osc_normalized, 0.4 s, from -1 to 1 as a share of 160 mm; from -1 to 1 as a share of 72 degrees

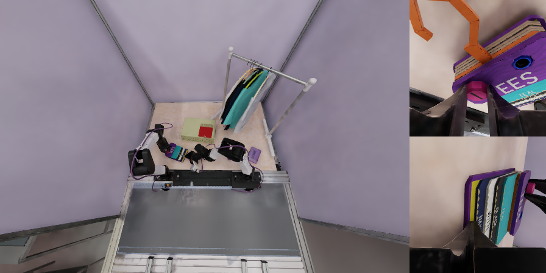R 153 169 17, -19 88 -44, 9 47 88, 0. L 188 320 60, 2 5 -100, 53 -84 -3, 23. Camera -164 -15 962, 47 3 -88, 1 -100 -3

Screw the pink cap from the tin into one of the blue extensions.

[0.002, -0.004, 0.001, 0.000, 0.000, 0.000, 1.00, 0.003, -0.045, -0.008, 0.008, 0.038, -0.646, 1.00]
